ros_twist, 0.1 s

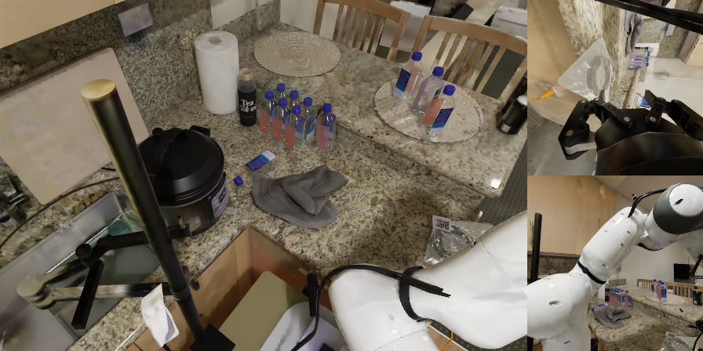R 510 -152 103, 27 89 -36, 8 35 93, 88. Camera -211 70 890, 53 39 -75, 59 -81 0

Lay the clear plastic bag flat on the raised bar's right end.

twist: {linear: {x: -0.011, y: -0.045, z: -0.185}, angular: {x: 0.61, y: -0.17, z: -0.02}}
gripper: {position: 0.088}
